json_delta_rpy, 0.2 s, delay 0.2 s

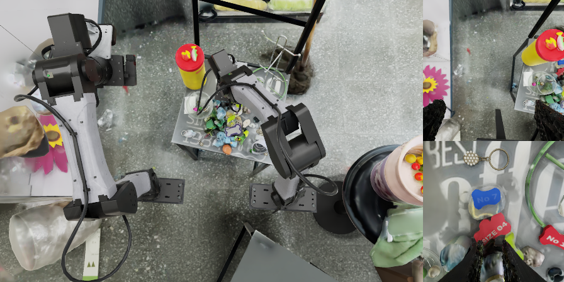R 325 -34 44, 24 -1 -97, -10 -100 -1, 22. L 273 261 318, 46 2 -89, 3 -100 -1, 94. Camera -30 -17 982, 20 4 -98, 6 -100 -3

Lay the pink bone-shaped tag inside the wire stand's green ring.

{"right": {"grip": 0.23}}
